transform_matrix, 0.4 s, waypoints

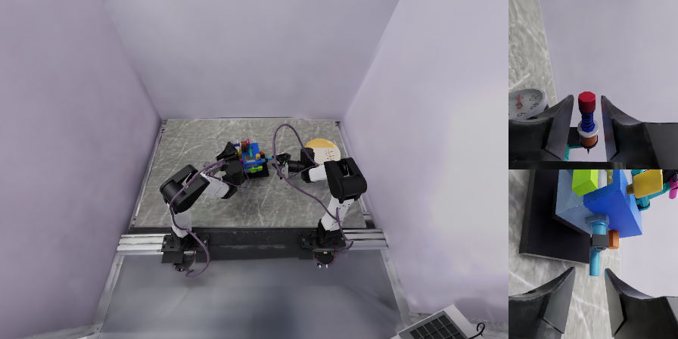R 382 -107 86, 30 92 -26, 50 8 86, 40. L 397 119 187, 89 45 1, 1 -3 100, 38. Camera -196 22 937, 53 -3 -85, -2 -100 2
right matrix: -0.811 0.501 0.301 0.382 0.387 0.076 0.919 -0.107 0.438 0.862 -0.256 0.086; gripper: 0.040
left matrix: -0.455 0.008 0.891 0.397 0.890 -0.033 0.455 0.119 0.033 0.999 0.008 0.187; gripper: 0.038

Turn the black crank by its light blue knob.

right matrix: -0.815 0.492 0.307 0.397 0.392 0.077 0.917 -0.096 0.427 0.867 -0.255 0.084
